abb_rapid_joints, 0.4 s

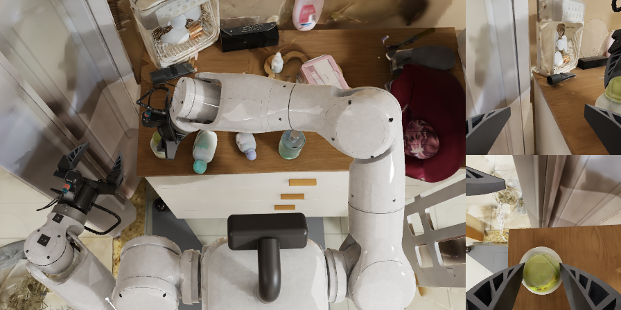R joints 34 -94 -28 -88 114 38 17, 331 219 101, 1 46 -89, 100 -3 -1, 38. L joints 120 -88 -155 -138 -18 39 -68, 295 359 117, 93 -27 -26, -28 -96 2, 90. Camera -16 60 1083, 29 -1 -96, -2 -100 1
T_ROB_R: MoveAbsJ [34.3,-93.7,-28.2,-87.8,113.5,37.7,16.8], vmax, fine, tool0;
T_ROB_R: g_MoveTo 37.8;
T_ROB_L: MoveAbsJ [119.7,-88.1,-155.4,-137.6,-18.0,38.5,-68.4], vmax, fine, tool0;
T_ROB_L: g_MoveTo 89.8;

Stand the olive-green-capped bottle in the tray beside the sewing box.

T_ROB_R: MoveAbsJ [38.6,-85.7,-28.9,-91.7,109.8,38.4,22.5], vmax, fine, tool0;
T_ROB_R: g_MoveTo 0.0;
